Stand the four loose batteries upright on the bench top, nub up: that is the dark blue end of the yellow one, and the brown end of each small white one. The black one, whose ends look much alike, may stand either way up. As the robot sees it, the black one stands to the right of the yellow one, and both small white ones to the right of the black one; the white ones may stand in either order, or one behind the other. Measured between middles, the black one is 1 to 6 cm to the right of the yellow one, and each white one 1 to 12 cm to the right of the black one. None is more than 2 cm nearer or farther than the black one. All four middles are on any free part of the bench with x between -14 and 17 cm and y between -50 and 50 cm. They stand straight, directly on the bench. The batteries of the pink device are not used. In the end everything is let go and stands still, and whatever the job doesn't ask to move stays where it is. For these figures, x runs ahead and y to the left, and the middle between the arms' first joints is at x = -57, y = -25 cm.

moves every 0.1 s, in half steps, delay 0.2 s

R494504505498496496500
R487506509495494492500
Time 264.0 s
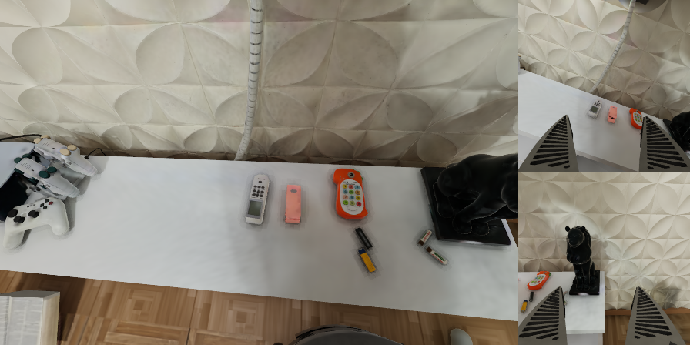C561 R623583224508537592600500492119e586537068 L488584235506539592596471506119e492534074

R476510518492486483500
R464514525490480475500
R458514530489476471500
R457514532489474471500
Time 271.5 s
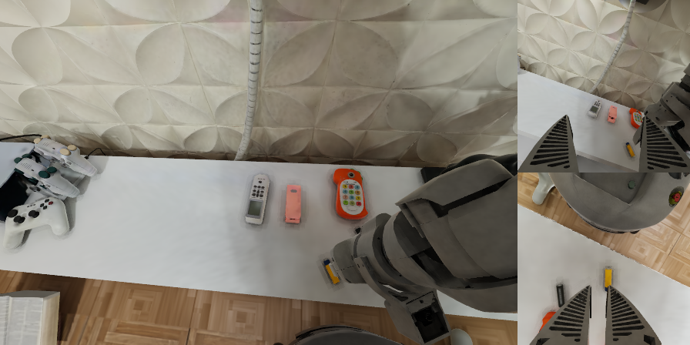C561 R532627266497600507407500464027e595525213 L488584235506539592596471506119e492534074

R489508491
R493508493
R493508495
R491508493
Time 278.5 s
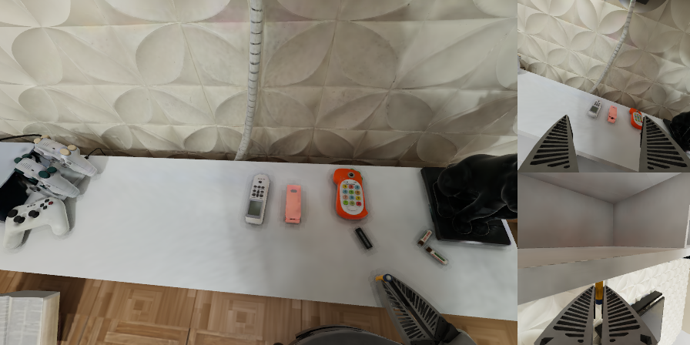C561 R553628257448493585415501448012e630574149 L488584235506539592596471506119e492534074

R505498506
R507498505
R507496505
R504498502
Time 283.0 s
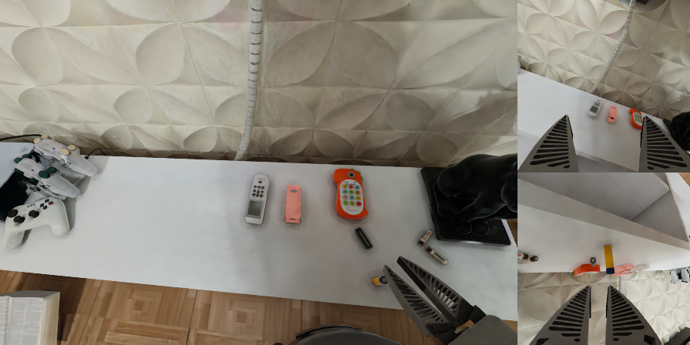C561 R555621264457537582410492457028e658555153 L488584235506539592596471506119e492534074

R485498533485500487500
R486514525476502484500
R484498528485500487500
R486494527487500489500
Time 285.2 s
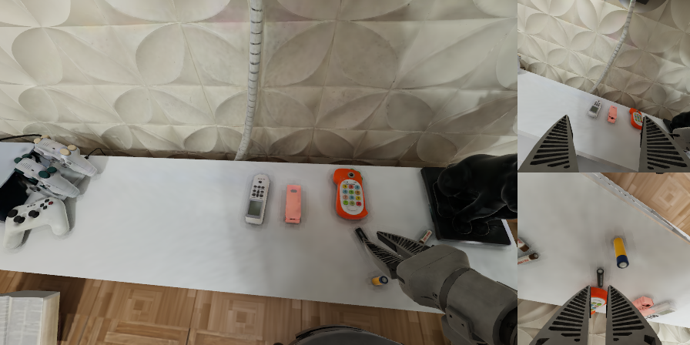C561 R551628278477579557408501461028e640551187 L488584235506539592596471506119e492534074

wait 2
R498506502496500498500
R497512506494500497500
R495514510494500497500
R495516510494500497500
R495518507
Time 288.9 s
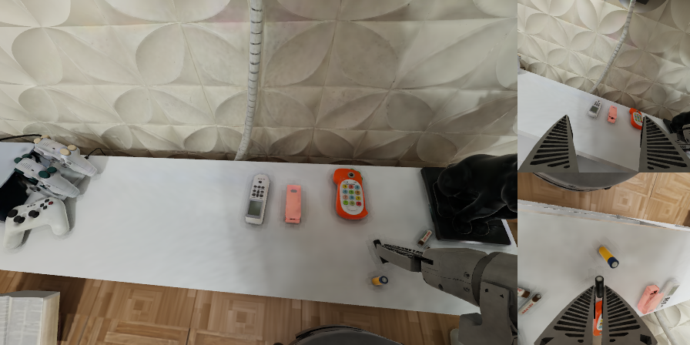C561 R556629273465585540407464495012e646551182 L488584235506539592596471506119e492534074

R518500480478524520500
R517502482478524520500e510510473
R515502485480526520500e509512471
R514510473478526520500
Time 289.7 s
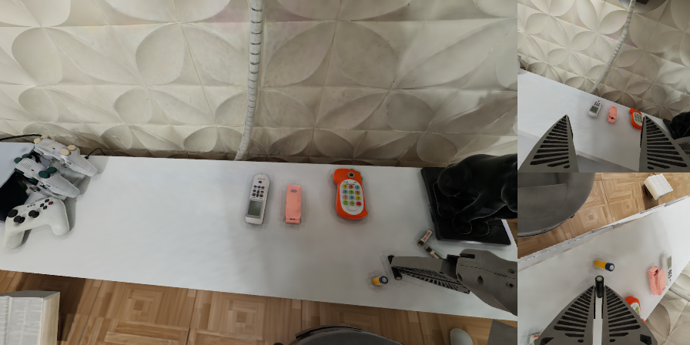C561 R562629265452583528428444540012e651553172 L488584235506539592596471506119e492534074

R509504485476524520500
R507504487476524520500
R505502491478524520500
R503502490476524520500
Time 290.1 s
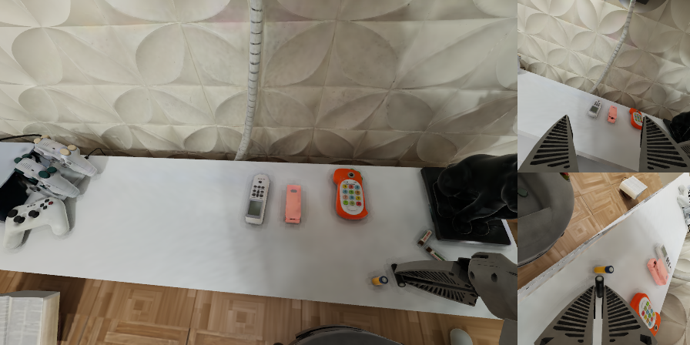C561 R563630261444579524445443561012e653554168 L488584235506539592596471506119e492534074

R505502491476524520500
R505502493476524520500
R505500493474522520500
R504500496474522518500
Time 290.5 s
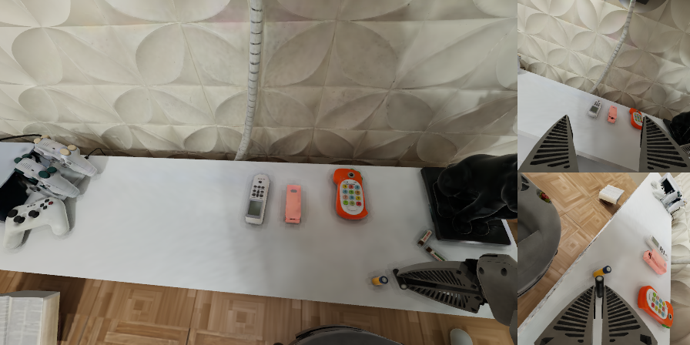C561 R563630259436574520465449578012e653555166 L488584235506539592596471506119e492534074

R502498496474520518500
R501498494472520519500e485516493
R502498498472520519500e484518495
R497502492470520521500
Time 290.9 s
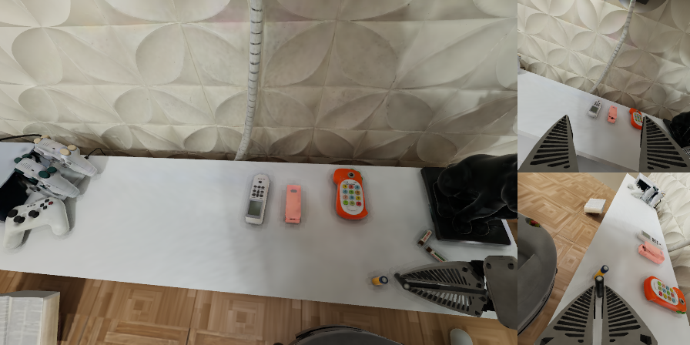C561 R564630258429569517485461591012e652557164 L488584235506539592596471506119e492534074

R500500496472520519500
R500500498472518519500
R500500498472516519500
R500500500473516516500
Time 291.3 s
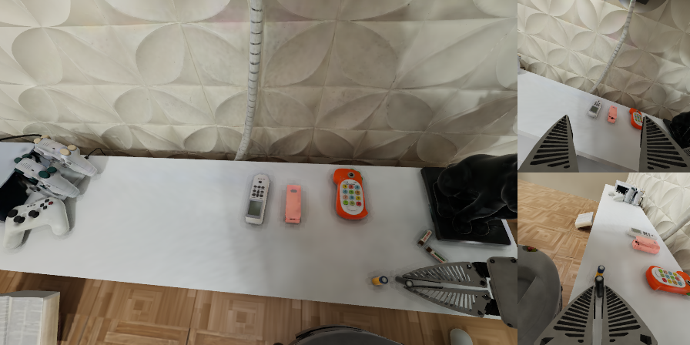C561 R564630257422562514502480598012e649559164 L488584235506539592596471506119e492534074

R500502502481512512500
R500504500489506507500
R498500502494502505500
R498496502
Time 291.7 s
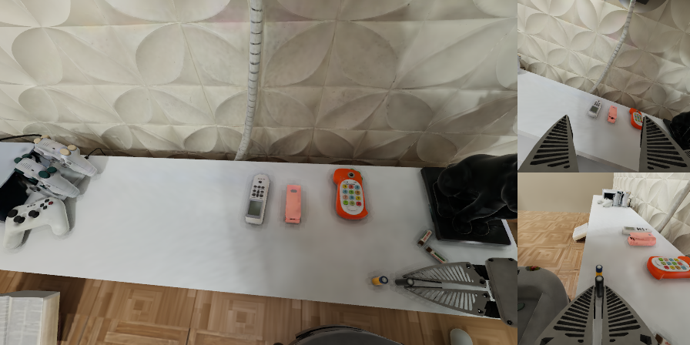C561 R564631256418556512512497599012e647561165 L488584235506539592596471506119e492534074

R496492504
R496490504
R496490504
R496490504
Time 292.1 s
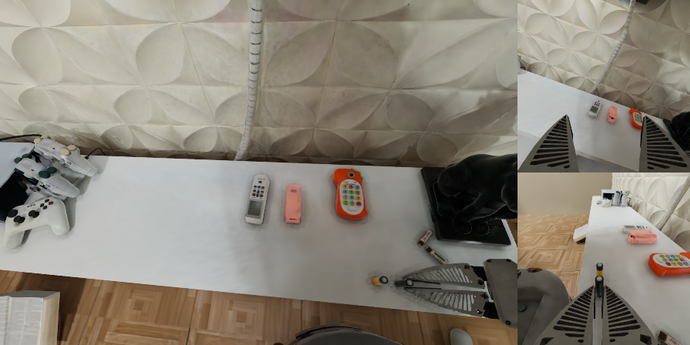C561 R565632255418556511513499599012e646561165 L488584235506539592596471506119e492534074

R498494504
R500496504
hold
hold
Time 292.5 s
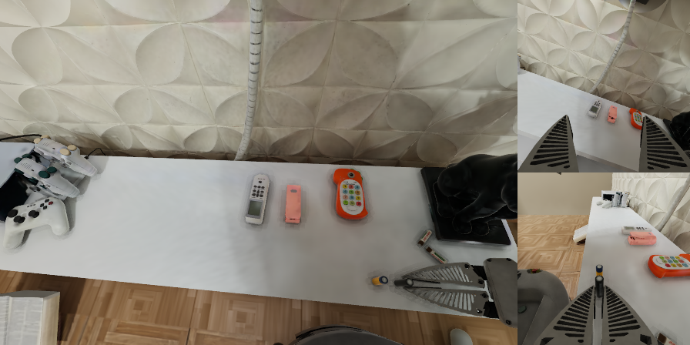C561 R564632256417555511513499599012e646561165 L488584235506539592596471506119e492534074

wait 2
R500504500
R500510500500500498500
R500512498
R500514498500500496500
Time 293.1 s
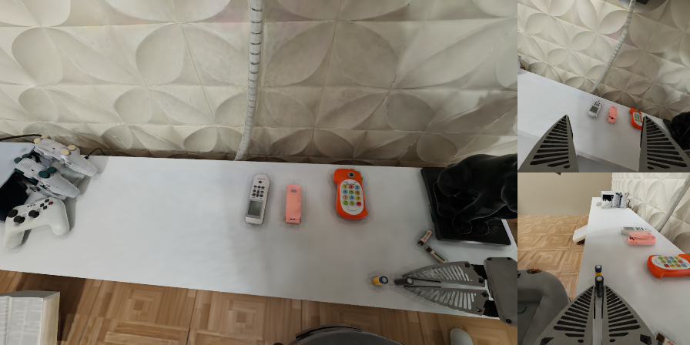C561 R564631256417555511513499599012e646562165 L488584235506539592596471506119e492534074

R502516500
R502512498
R502510498
R502510498
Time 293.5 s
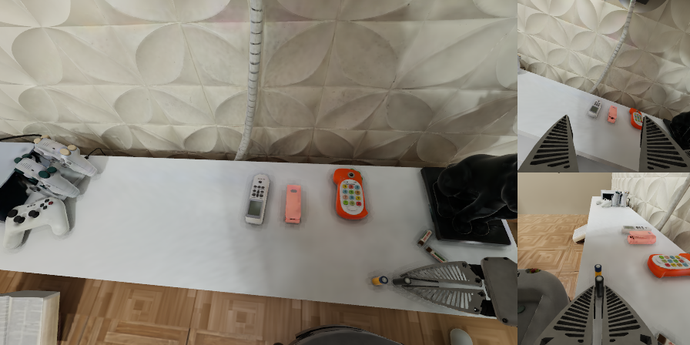C561 R564632256417555511513499599012e645562166 L488584235506539592596471506119e492534074

R504510498
R504510498e508494501
R502508498500500496517e508494501
R505498506500500498517
R502502500500500498511
R500504498
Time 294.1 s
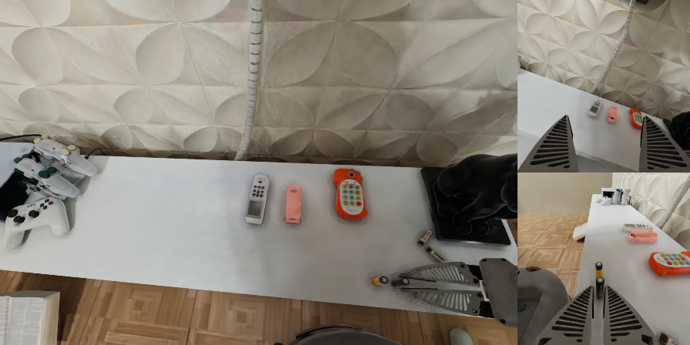C561 R564633256418556511513499599022e646561166 L488584235506539592596471506119e492534074

R500504498
R502504498
hold
R510490497
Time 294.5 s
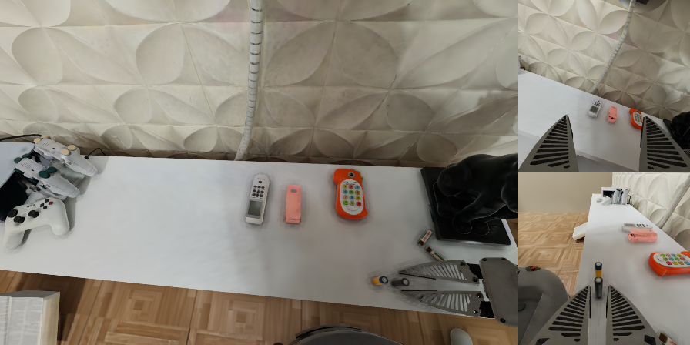C561 R564633256418557511513499599028e646561166 L488584235506539592596471506119e492534074

R516480495502500496500
R521478492503502484500
R525482486504502474500
R526494482505500463500
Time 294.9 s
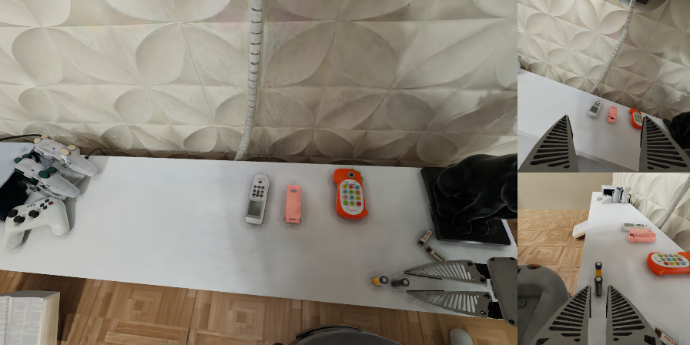C561 R566631256421560512513497599028e649559165 L488584235506539592596471506119e492534074

R523502486504500459500
R515502491504500459500
R510500497507500461500
R506500501507500461500
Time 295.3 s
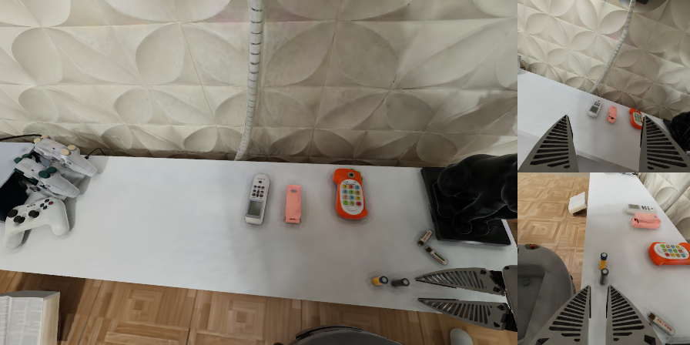C561 R571631252441580514511491599028e655553165 L488584235506539592596471506119e492534074

R502498504505500461500
R501492512503498462500
R500488520503498462500
R497482532501496464500
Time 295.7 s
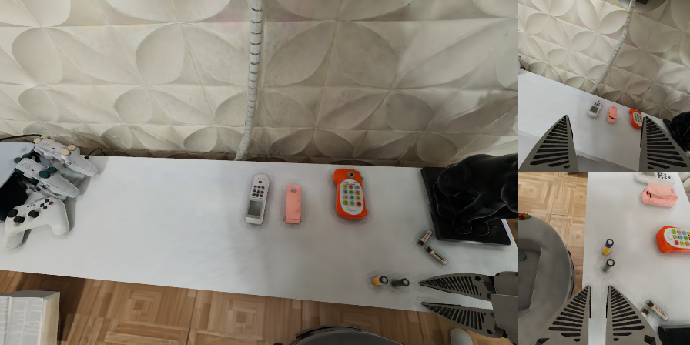C561 R574633251464592516508486599028e652552172 L488584235506539592596471506119e492534074

R495478539499494464500
R499472554499492464500
R498468562499488464500
R500466572497482466500e422414597
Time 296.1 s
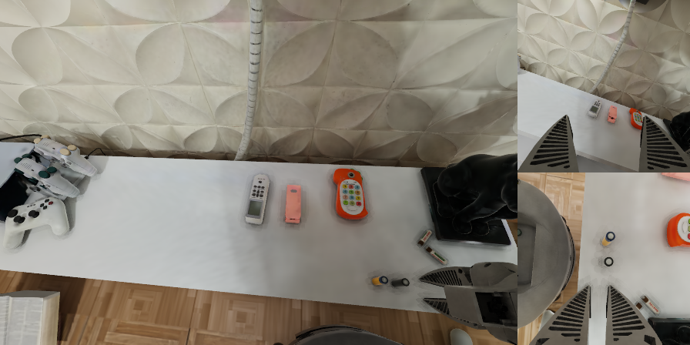C561 R575633254491599512501488599028e641546190 L488584235506539592596471506119e492534074

R501466574495476470500e423412583
R503462578498470478500
R504474562495466484500
R501488532495478490500
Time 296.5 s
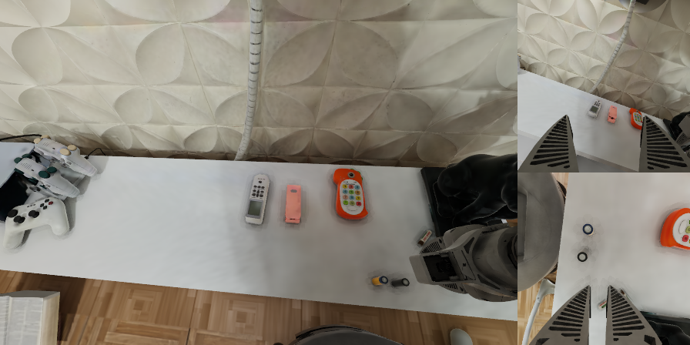C561 R578629266513599508485494599028e627533207 L488584235506539592596471506119e492534074

R504492524499476494500e495458516
R512498525499466494500e507452515
R505486530500476498500
R504492518500478498496
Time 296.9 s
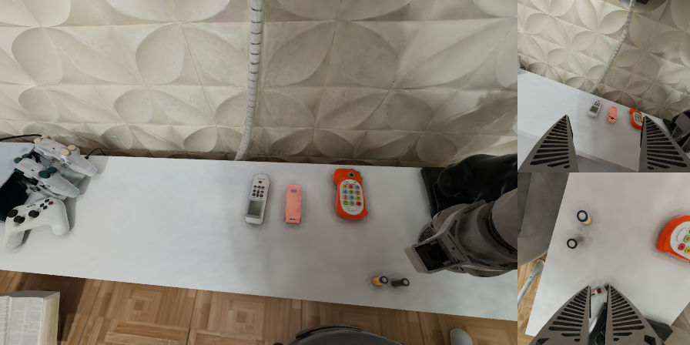C561 R580628273519598509465498594028e623526211 L488584235506539592596471506119e492534074

R507502511500472498500
R509502513500474498500e515464507
R509502511500478500500e513460507
R501492516502480500500
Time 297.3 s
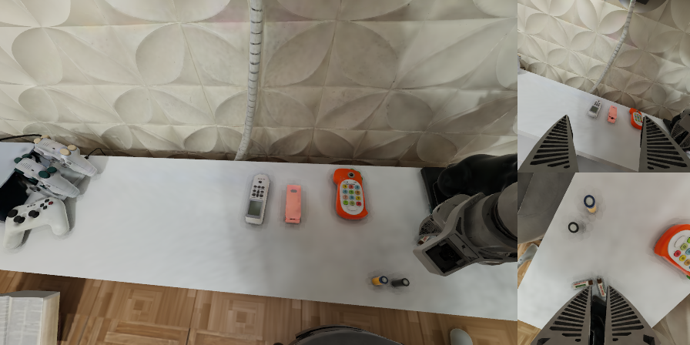C561 R582628277519597512449499586024e625521212 L488584235506539592596471506119e492534074

R503498508500484500500
R505500506502484500500
R506500503502488500500
R504502502500488500500e506476503
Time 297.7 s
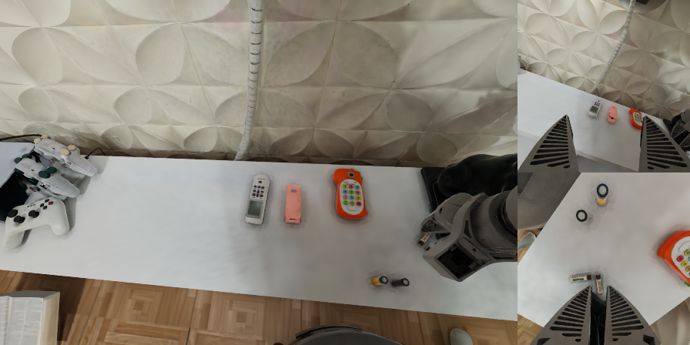C561 R583628279518597516439498579024e627516213 L488584235506539592596471506119e492534074

R504502504500486500500e506474503
R497494506500490502500
R496498500
hold
